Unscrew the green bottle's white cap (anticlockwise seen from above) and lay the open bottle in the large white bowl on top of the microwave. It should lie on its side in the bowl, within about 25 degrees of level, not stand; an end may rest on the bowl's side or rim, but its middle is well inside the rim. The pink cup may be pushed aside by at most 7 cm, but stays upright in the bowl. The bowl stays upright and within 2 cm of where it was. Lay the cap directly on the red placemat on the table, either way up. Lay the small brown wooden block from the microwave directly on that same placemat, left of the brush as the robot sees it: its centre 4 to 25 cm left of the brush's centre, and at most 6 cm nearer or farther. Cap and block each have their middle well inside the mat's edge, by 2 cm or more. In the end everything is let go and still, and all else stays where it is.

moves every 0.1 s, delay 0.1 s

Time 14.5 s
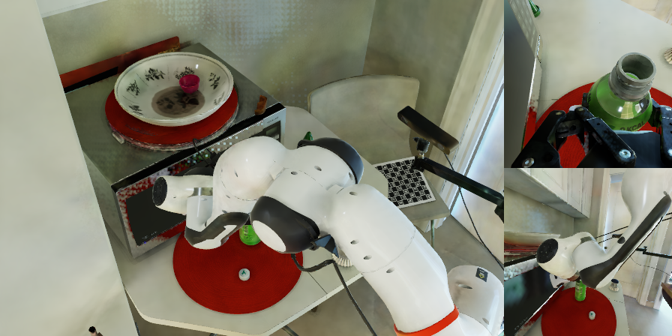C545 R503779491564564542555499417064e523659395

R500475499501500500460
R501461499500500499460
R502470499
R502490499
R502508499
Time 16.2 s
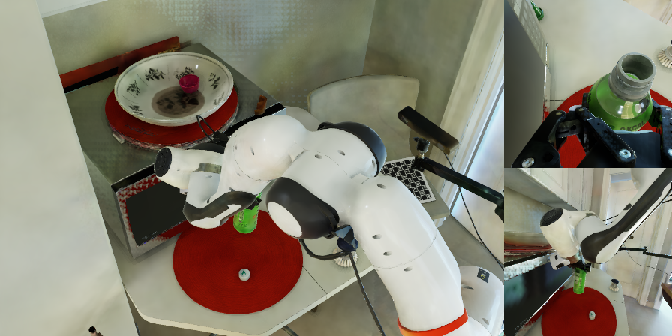C545 R501763491555574537554502416064e531647392

R488466492490503517490
R486463493490503517490
R486456496490502517490
R486456496490502517490
R482457497490503517490
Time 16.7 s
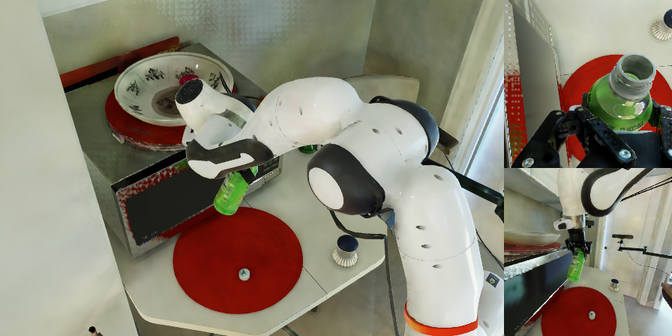C545 R495741489531593521548504412064e546634391

R481455500490503517490
R479454504491503517490
R476454506491503518490
R473457510493504518490
R472459514493505518490
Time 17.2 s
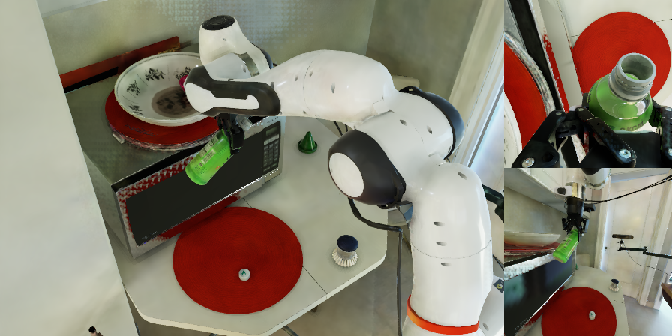C545 R484718492501600505541505409064e553631392

R470463519494506517490
R470466522494506517490
R472472524496508517490
R473476523496509517490
R477486523497511515490
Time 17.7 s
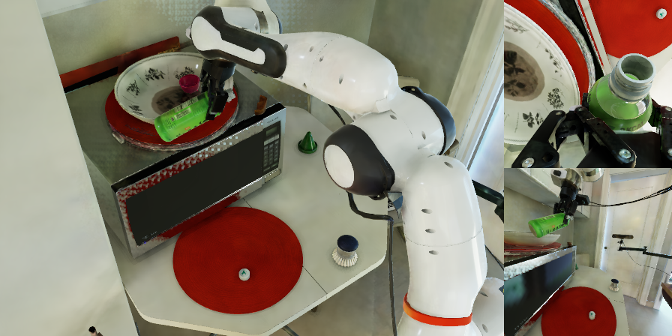C545 R470700502470596499526507404064e553637400

R480492524497513514490
R485502524498516511490
R486506523499517508490
R488510522500518506490
R488512522500518505490
